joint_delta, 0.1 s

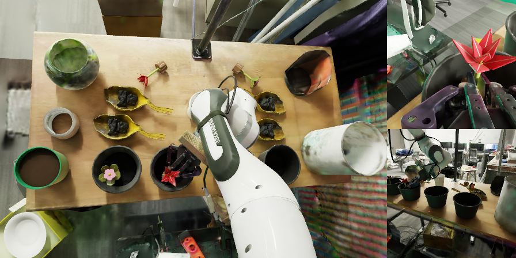R joints 16 27 -20 -111 38 83 21, 421 126 80, -63 56 -54, 67 74 -2, 7. Camera 444 211 842, 16 -21 -97, -2 -98 21

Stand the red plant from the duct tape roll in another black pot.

R499501502495518511498493
